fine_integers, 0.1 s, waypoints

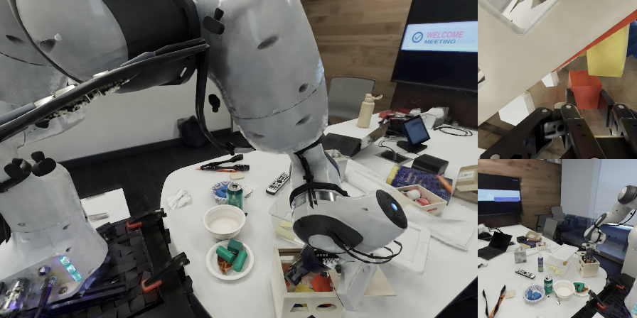R 462 -218 87, -11 44 -89, -97 -24 0, 28. Camera 133 -493 636, 46 76 -46, 85 -52 0
46201,-21779,8733,-22147,17267,5238,2812

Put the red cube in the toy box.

46170,-22423,7974,-22498,17369,5011,3588
